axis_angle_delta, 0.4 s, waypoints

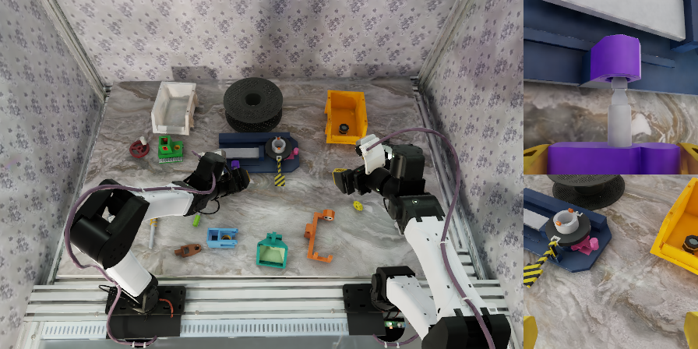R 290 -227 194, 74 41 -53, 49 -87 -1, 80. L 334 87 40, 58 -39 -72, 2 -87 49, 62. Camera -161 -6 947, 49 1 -87, -1 -100 -1

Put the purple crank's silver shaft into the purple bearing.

right position: 0.0 0.0 0.0; rotation: 0.00 -0.98 -0.20 0.1; gripper: 8.0
left position: 0.4 0.0 -0.1; rotation: -0.18 0.86 -0.48 0.4; gripper: 5.0
